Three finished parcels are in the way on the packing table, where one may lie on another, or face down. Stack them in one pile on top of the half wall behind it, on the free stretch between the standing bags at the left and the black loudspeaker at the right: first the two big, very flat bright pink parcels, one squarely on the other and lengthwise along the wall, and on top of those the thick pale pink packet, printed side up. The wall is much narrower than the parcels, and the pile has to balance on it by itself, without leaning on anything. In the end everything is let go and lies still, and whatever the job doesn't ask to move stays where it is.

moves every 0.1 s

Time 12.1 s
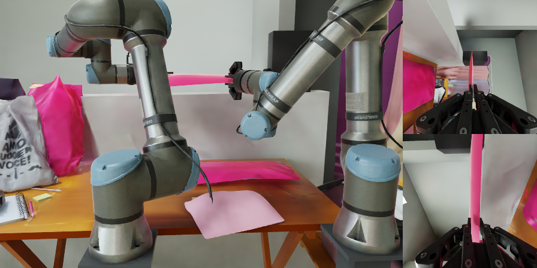C511 R522510560467500595500600500016 L469505590594500535500400501006

R500501502500500500478
R500501500500500500490
R500501500500500500491
R500501500500500499491
hold
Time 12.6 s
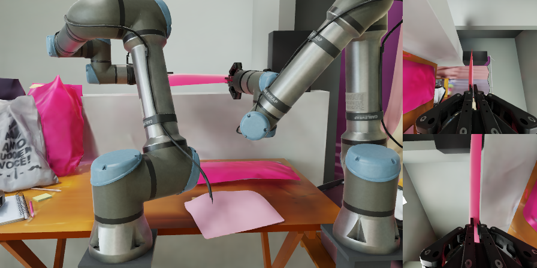C511 R522510560467500595500600500010 L469505590594500535500400500006

hold
hold
hold
hold
L500499500500501500540
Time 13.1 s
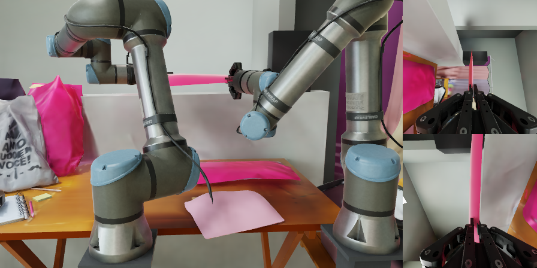C511 R522510560467500595500600500010 L469505590594500535500400500006

L500499500500501500540
L500500500500500500540
L500501501501500500526
R500499500500500501493 L500501501501500500514
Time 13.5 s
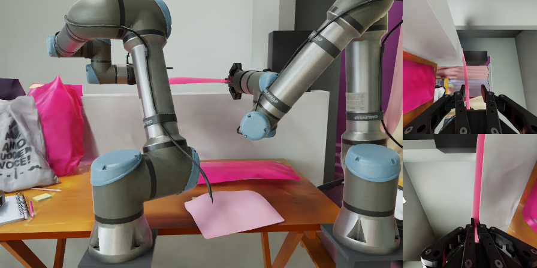C511 R522510560467500595501600500007 L470504590594500535500400500045

R500499500500500501493
R500499500500500501493
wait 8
L496500499
L492500497
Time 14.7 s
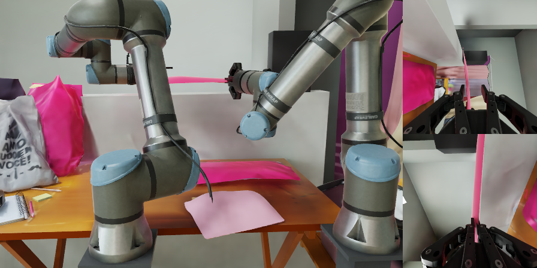C511 R522510560467500595500600500007 L469505590594500535500400500046

L481499492
L473499489
R497501507 L466495479
R494502513 L464492471
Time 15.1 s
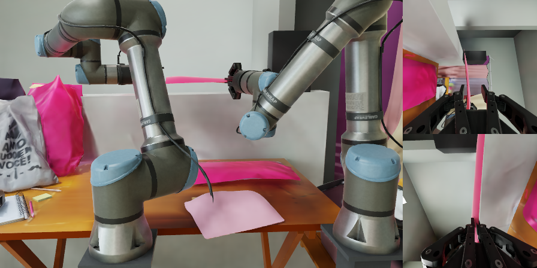C511 R522510561467500595500600500007 L459504585594500534500400500046

R488503530500501499493 L465484457
R483504540501501498493 L468480449
R477507556501502498493 L473476445500498500500
R473509562502502498493 L477476447500496500500
